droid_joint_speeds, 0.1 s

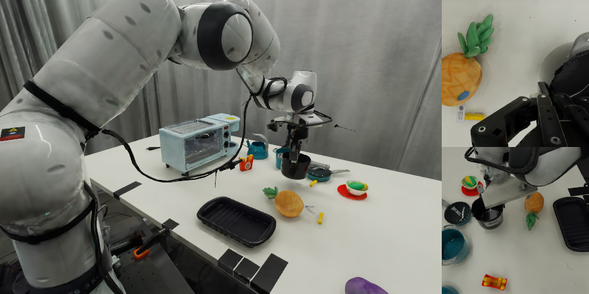R joints -2 46 7 -78 -6 123 72, 731 46 122, -2 0 -100, 91 42 -2, 5. Camera 29 -383 494, 58 73 -36, 78 -62 -1

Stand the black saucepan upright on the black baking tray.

[-0.08, -0.89, 0.03, -1.05, 0.11, 0.18, -0.05, 1.00]
